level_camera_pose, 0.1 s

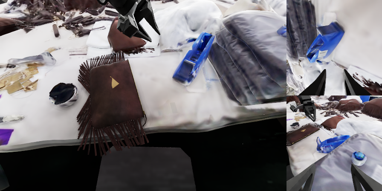R 422 102 220, -79 32 53, 56 2 83, 60. L 30 179 319, 67 74 1, -74 67 -2, 29. Base. Camera 336, 0 86 52, 100 0 0
R606525305421532553556502583060 L507545330567574501426567498029 B500500500

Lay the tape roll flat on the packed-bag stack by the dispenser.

R606524300421532553556501583060 L507545330567574501426567498030
